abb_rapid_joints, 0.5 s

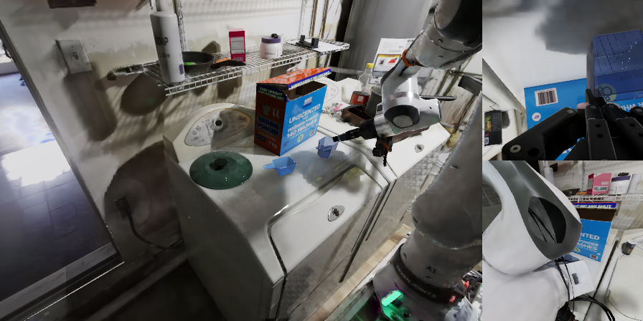R joints -14 8 -33 -139 93 132 -125, 461 -307 71, 78 19 -60, -11 98 16, 1. Camera 13 518 566, 65 -48 -58, -59 -81 1
MoveAbsJ [-13.6,8.4,-33.4,-139.5,93.0,132.1,-125.1], vmax, fine, tool0;
g_MoveTo 1.3;

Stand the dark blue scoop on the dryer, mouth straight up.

MoveAbsJ [-13.8,8.9,-33.4,-138.5,95.0,130.2,-128.0], vmax, fine, tool0;
g_MoveTo 0.1;
